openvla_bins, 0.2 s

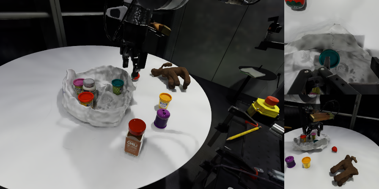R -46 -90 526, -17 80 58, 53 57 -63, 69. Camera 366, 14 -80 -58

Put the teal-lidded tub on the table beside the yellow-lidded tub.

112 126 134 128 128 128 212
